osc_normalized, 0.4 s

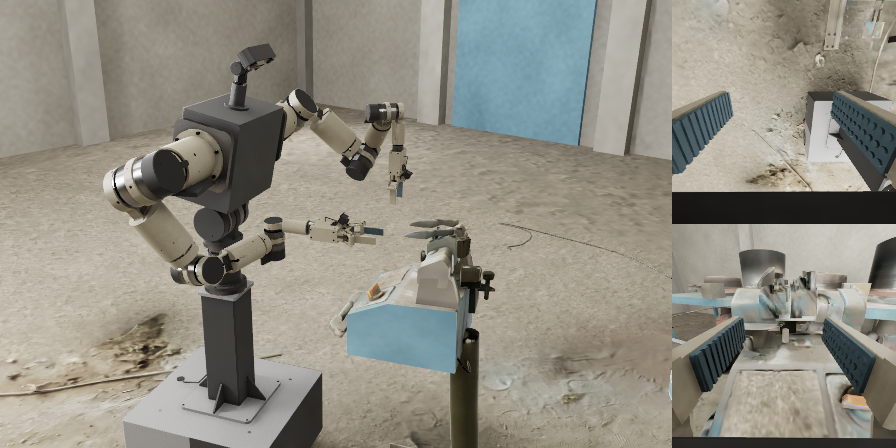R 479 -75 969, 100 1 1, 1 -100 0, 62. L 384 448 900, 0 0 -100, 1 -100 0, 76. Camera 983 -1730 1634, -33 88 -34, 94 35 0

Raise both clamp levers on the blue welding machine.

[0.297, -0.011, 0.017, 0.000, 0.000, 0.000, -0.61, 0.000, 0.000, 0.000, 0.000, 0.000, 0.000, -1.00]
